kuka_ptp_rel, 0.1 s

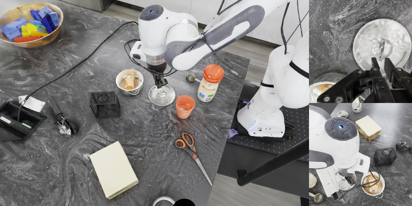R joints 8 -6 1 -134 -3 124 -30, 465 68 73, -6 -7 -100, -65 76 -2, 16. Camera 344 576 737, 14 -52 -84, -96 -27 0

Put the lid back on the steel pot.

PTP_REL {A1 -0.08, A2 -0.44, A3 0.01, A4 -0.91, A5 0.24, A6 1.08, A7 1.21}
GRIP(16.3)
